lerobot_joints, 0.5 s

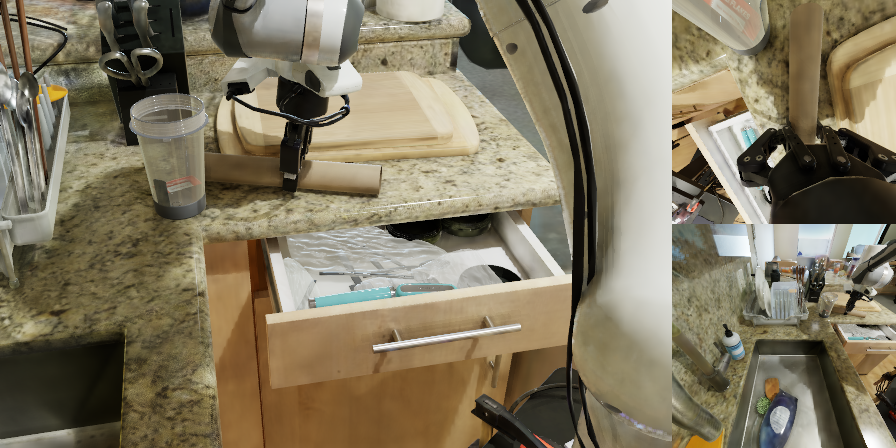R joints 4 37 -30 -103 36 135 100, 627 -236 15, 11 8 -99, 55 -83 0, 43. Camera -72 426 555, 57 -62 -54, -73 -68 0
{"j1.pos": 4.2, "j2.pos": 37.1, "j3.pos": -29.5, "j4.pos": -102.6, "j5.pos": 35.5, "j6.pos": 135.3, "j7.pos": 100.2, "grip.pos": 48}

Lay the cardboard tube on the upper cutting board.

{"j1.pos": 6.4, "j2.pos": 32.0, "j3.pos": -32.3, "j4.pos": -103.6, "j5.pos": 32.4, "j6.pos": 131.9, "j7.pos": 102.5, "grip.pos": 47}
